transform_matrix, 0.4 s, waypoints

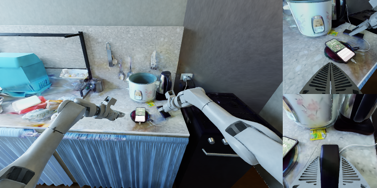R 773 -157 25, 62 19 -76, 31 -95 2, 61. L 657 148 72, 59 -48 -66, -63 -77 -1, 0. Base. Camera 51 23 626, 85 0 -53, 0 -100 1
right matrix: 0.721 0.309 0.621 0.773 0.246 -0.951 0.189 -0.157 0.648 0.017 -0.761 0.025; gripper: 0.061
left matrix: 0.506 -0.634 0.586 0.657 -0.419 -0.774 -0.475 0.148 0.754 -0.005 -0.657 0.072; gripper: 0.000
base: 0.000 0.000 0.000

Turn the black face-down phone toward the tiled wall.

right matrix: 0.758 0.063 0.649 0.772 0.058 -0.998 0.029 -0.161 0.650 0.016 -0.760 0.025; gripper: 0.056
left matrix: 0.507 -0.633 0.586 0.658 -0.420 -0.774 -0.473 0.148 0.753 -0.006 -0.658 0.072
